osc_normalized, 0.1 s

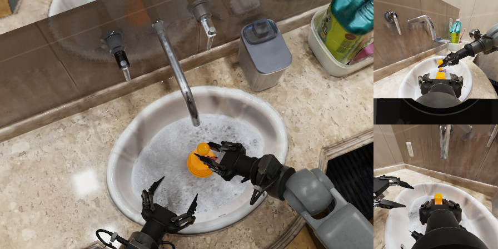R 401 -141 55, 66 52 -54, 62 -78 0, 30. L 330 -57 88, 57 -67 -48, -77 -64 0, 89. Camera 167 -7 1178, 26 -11 -96, -38 -92 0

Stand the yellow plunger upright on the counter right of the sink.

[-0.006, -0.029, 0.037, 0.001, 0.005, 0.001, 1.00, 0.000, 0.000, 0.000, 0.000, 0.000, 0.000, -1.00]
